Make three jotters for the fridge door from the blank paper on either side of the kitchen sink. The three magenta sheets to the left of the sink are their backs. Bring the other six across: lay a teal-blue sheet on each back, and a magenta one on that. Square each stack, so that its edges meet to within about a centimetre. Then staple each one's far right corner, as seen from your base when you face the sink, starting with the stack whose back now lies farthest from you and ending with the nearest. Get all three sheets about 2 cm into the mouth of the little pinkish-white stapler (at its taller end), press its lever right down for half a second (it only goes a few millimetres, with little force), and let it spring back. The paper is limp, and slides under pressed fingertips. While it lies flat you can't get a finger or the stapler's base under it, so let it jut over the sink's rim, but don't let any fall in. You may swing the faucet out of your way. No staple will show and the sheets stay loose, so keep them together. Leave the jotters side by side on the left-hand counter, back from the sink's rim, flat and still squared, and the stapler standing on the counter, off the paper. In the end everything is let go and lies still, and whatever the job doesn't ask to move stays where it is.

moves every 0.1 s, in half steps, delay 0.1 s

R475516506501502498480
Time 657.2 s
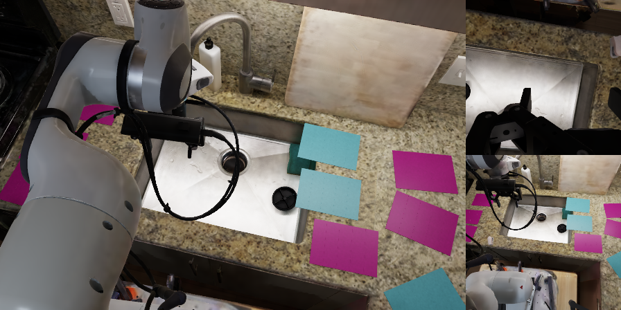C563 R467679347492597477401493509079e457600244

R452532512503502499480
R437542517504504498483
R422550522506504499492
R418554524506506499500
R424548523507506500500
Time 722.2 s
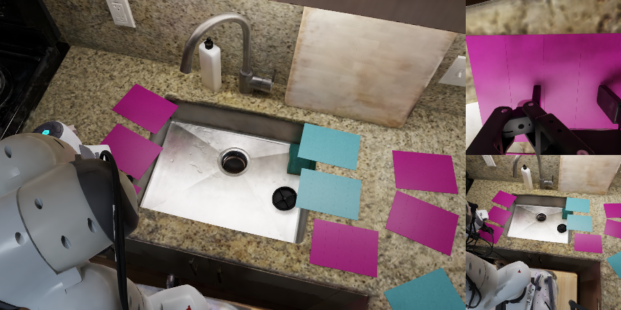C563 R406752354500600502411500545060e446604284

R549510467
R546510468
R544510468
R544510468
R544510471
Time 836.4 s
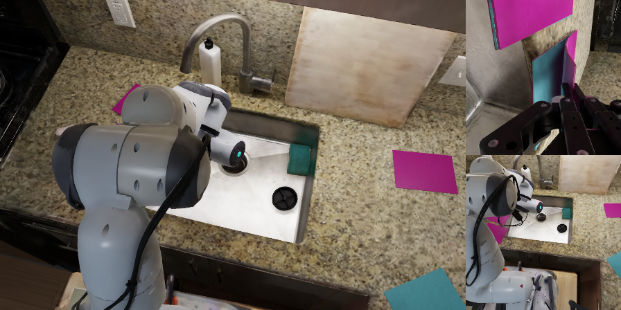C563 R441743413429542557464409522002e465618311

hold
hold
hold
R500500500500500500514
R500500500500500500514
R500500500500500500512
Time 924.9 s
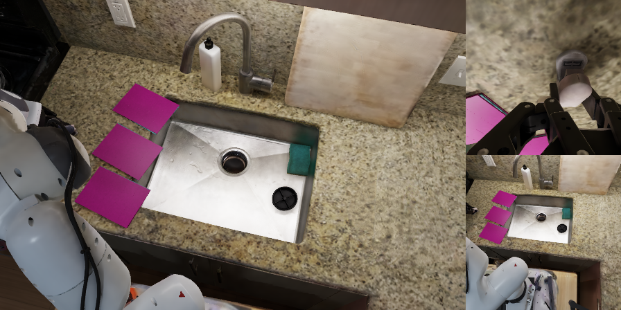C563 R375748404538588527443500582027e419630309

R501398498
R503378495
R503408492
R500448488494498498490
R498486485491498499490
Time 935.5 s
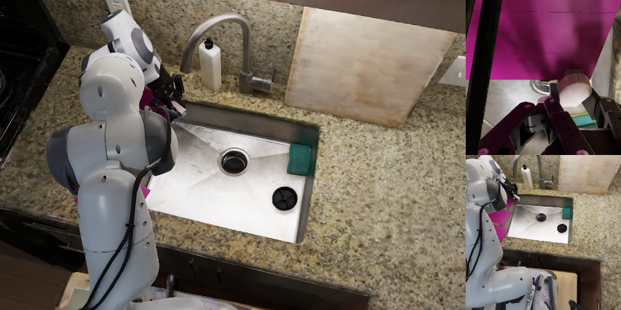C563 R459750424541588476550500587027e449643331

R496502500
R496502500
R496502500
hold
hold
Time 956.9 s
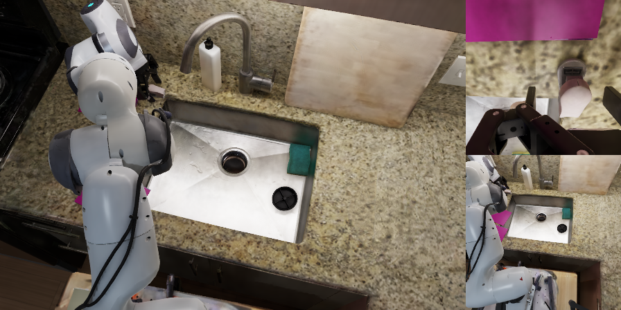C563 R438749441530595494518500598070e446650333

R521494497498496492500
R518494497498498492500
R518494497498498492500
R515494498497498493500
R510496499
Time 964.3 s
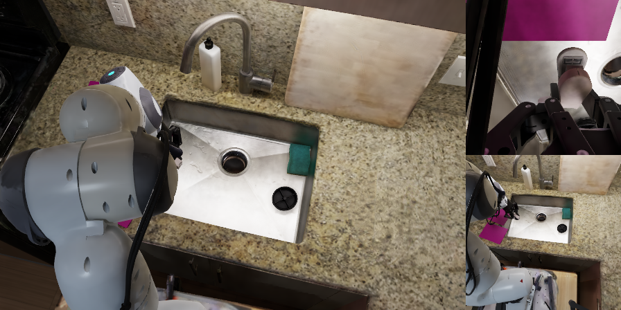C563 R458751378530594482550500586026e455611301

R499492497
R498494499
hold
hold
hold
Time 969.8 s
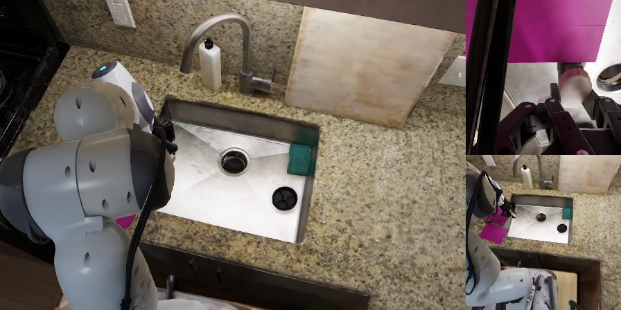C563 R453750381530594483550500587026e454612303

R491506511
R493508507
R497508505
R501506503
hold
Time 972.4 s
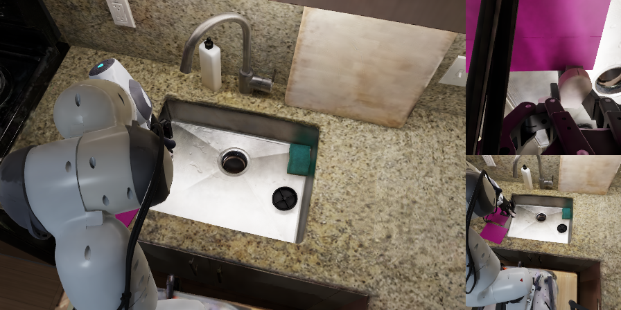C563 R451750384530594483550500587026e453613304

R484502514499492502490
R488504511497494501490
R492506509497494501490
R493506507497494501490
R493506507497494501490
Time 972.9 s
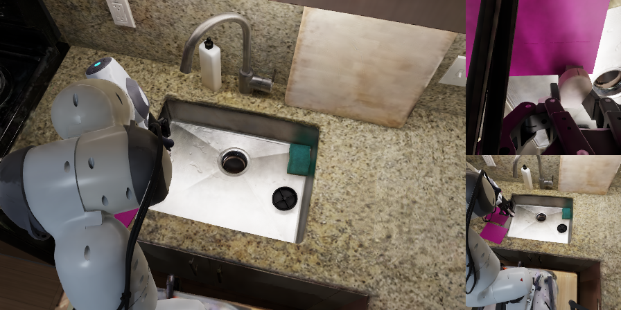C563 R450750385530594484549500587026e452613304

R493506507497494501490
R493506507
R494508506
R497508505
R501506503
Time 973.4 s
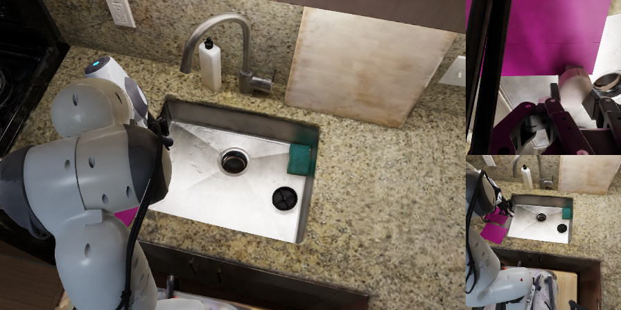C563 R449750385530594483547501588026e452614305

hold
hold
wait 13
R501486498
R501474498
R501464498
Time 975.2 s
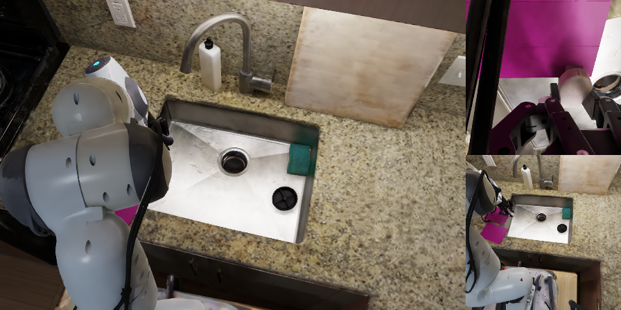C563 R449750386530594483547501588026e452614306

R498456499
R497466498
R495480497
R493492496
R492500495
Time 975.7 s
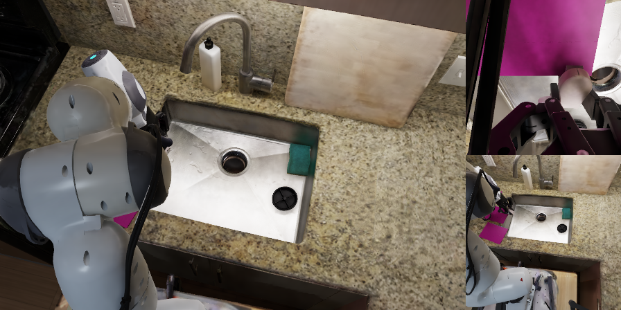C563 R450745386531594484547500588026e452612303

R481502507499494502490
R471502520499486502490
R458504533499480502490
R453506544499478502490
R452510550500476500490
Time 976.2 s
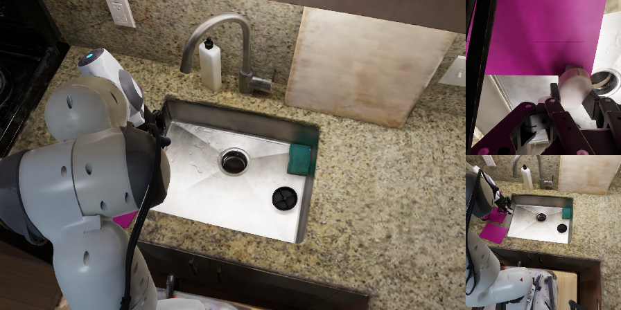C563 R447744388531594485542501591026e452612303

R456514555498476499490
R458516556499476497490
R459516557499474497490
R460516555499476497490
R461514551499478497490
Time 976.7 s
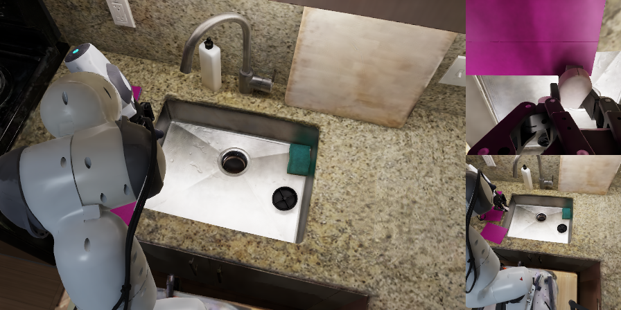C563 R439744395531594490529501596026e450615307

R468512543499482497490
R474514538499484497490
R477516533499486497490
R479518529499488497490
R481518526499490497490
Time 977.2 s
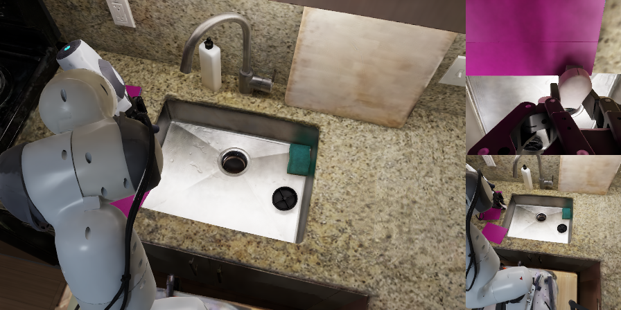C563 R435745400532594493519501598026e448618310

R483522523499492497490
R485524519499496497490
R487528518
R489524517
R490520515
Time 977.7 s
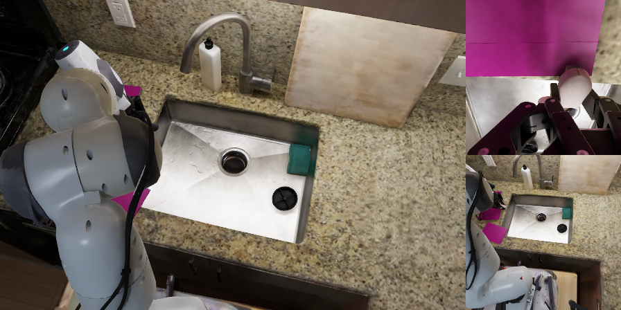C563 R433747402532594493517501599026e447619312

R491514514
R493512512
R493510512
R494510510
R493508507
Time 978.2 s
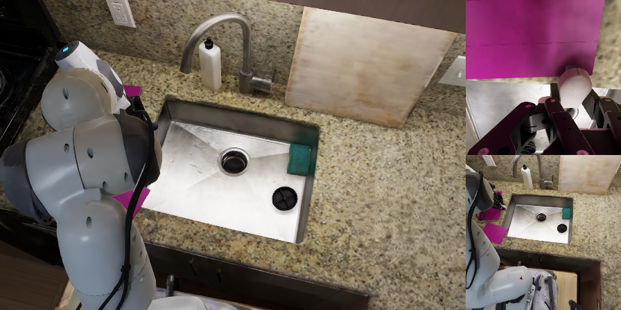C563 R433748403533594493516501599026e447621313

R498506503
R499502502
hold
hold
hold
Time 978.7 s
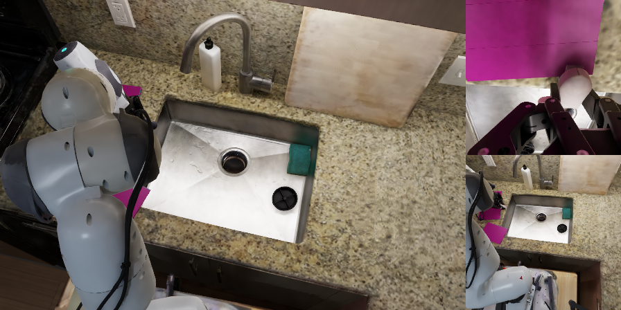C563 R432749404533594494516501599026e447622314

R500502500500500500516
R500502500500500500516
R500502500500500500516
R500502500500500500510
hold
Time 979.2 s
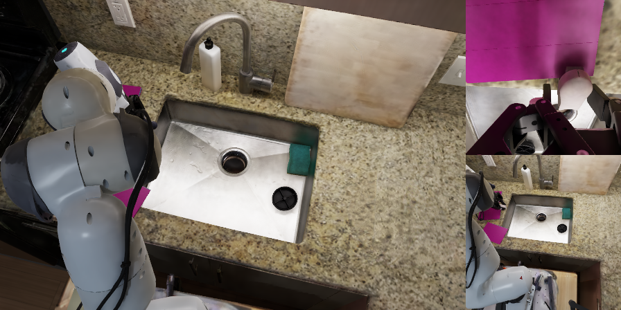C563 R432749404534594493516501599041e447622314

R500496500
R500496500
R501496498
R499496497
R499496497
R499496497
R501496498
R501472498502498504500
R501446498503498507500
R492436497502498511500
R483436494502498515500
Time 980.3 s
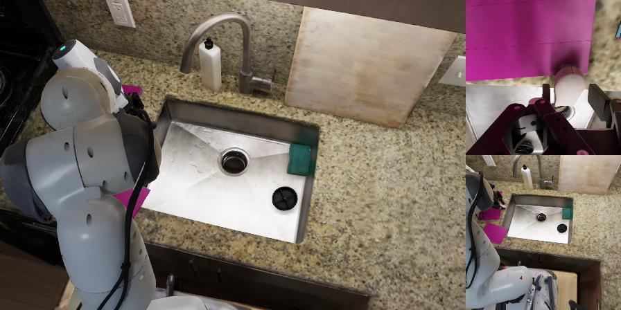C563 R432747405533594495516500599042e447621314

R475458487498500518500
R473480483497500517500
R474496481495498516500
R476504482496498514500
R478506486496498514500
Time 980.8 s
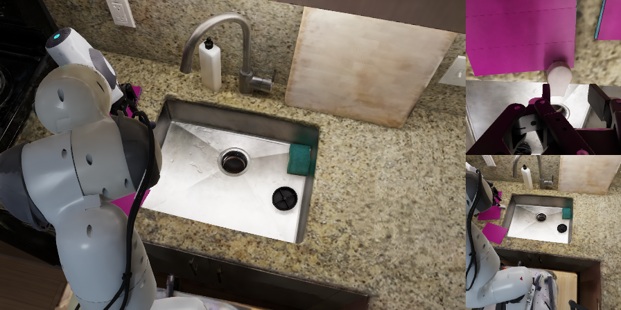C563 R427739406527596498516498599042e448618310

R484504488497498512470
R490504489498500511470
R496504491497500508472
R496504491497500508481
R496504491497500508490
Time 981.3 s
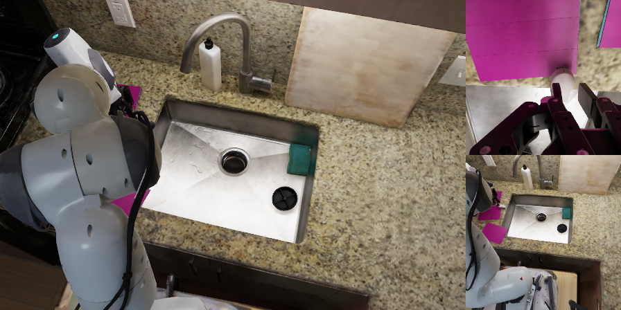C563 R425739406526597497516499599021e448618310

R496504491497500508500
R498504492497498508500
R500500493
R500498496
R499496497
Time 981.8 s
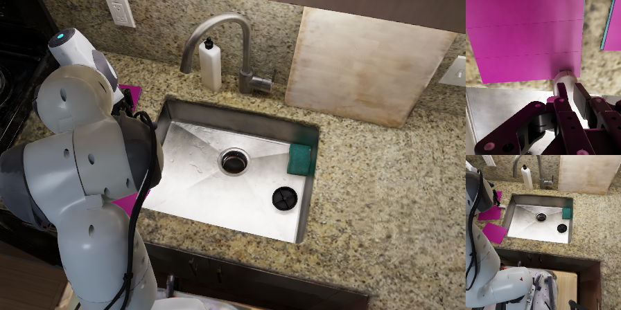C563 R425740405522597496516501599011e448618310

R498496499
hold
hold
R500508500
R500514500
R502518501
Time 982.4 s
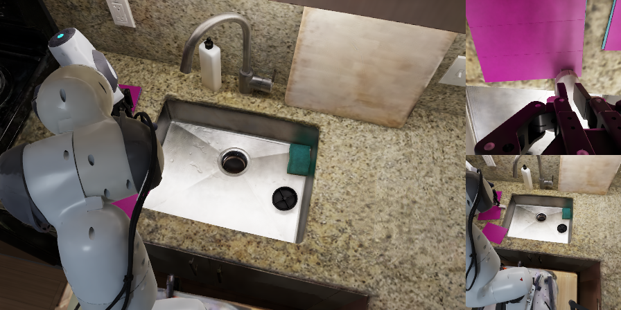C563 R425740404522597496515501599011e449617309

R501516503
R501512506
R500510507
R502508508
R502508508
R502508508
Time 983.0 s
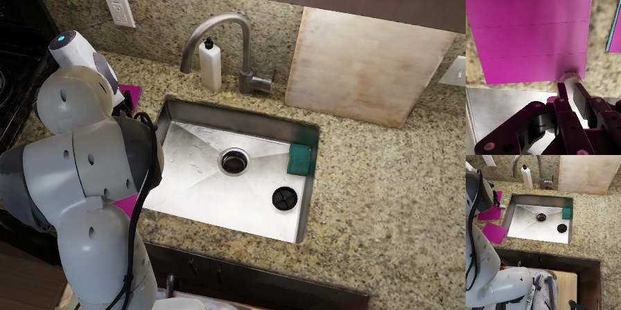C563 R425741404522598496515501599011e449617309

R500506507
R500502507
R500502507
R501502506
R501502506
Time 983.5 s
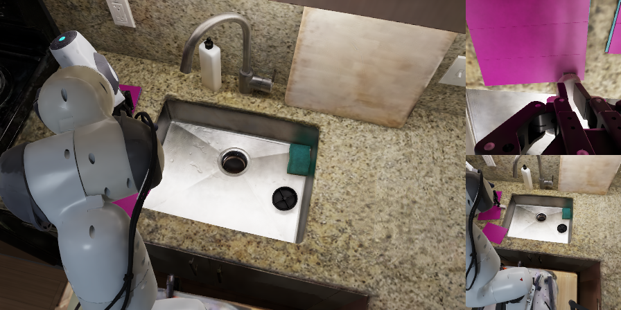C563 R425741404521598496515501599011e449618310

hold
hold
hold
hold
hold
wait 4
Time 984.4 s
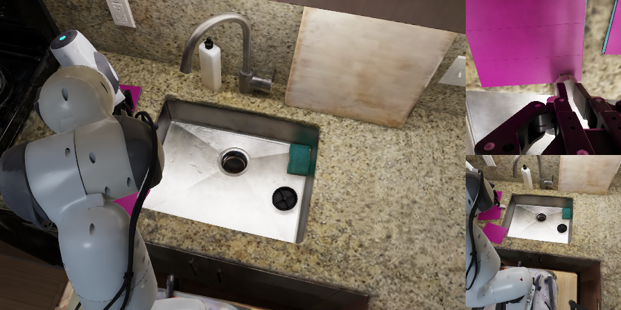C563 R425742405521598496515501599011e449618310

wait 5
R494520494
R488536493497500501500
R485548490
R483550489494502501500
R479558489494502501500
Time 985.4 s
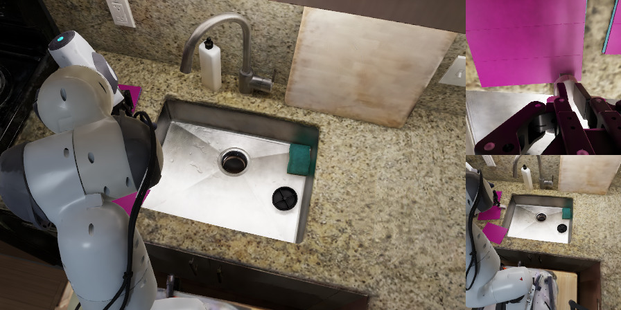C563 R425742405523597497515500599011e448618310

R477566488493502503500
R475572487493500503500
R473578487494500506500
R469582485494500506500
R467588484494500506500
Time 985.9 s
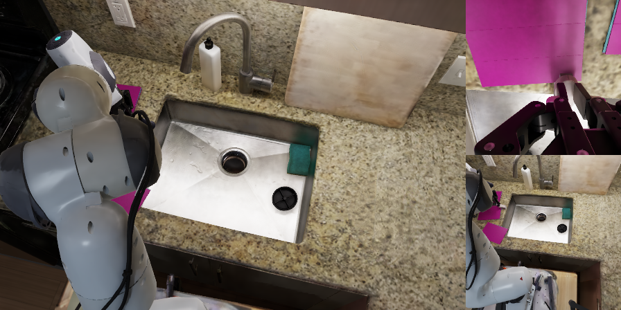C563 R425742405525597496515501599011e447619311

R466594483493502507500
R466594483493502507500
R467594484495502508500
R467592484495500508500
R469592482495500508500
